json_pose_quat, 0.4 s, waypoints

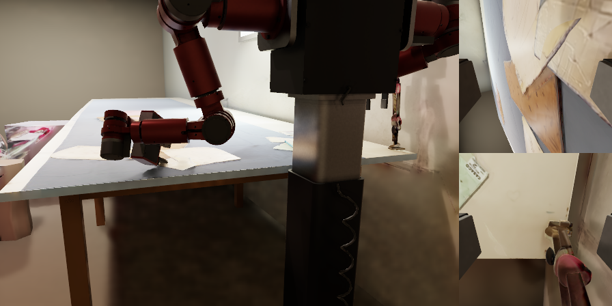R 298 -434 169, -3 -3 -100, 3 -100 3, 78. L 302 418 51, 70 -54 -47, -37 29 -88, 78. Camera -811 572 273, 92 -32 -21, -32 -95 0
{"right": {"position": [0.298, -0.434, 0.169], "rotation": [0.017, 1.000, 0.017, -0.013], "gripper": 0.078}, "left": {"position": [0.302, 0.418, 0.051], "rotation": [0.227, -0.375, 0.770, -0.463], "gripper": 0.078}}

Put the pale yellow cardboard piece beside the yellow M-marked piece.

{"right": {"gripper": 0.077}, "left": {"position": [0.298, 0.422, 0.051], "rotation": [0.227, -0.375, 0.771, -0.462]}}
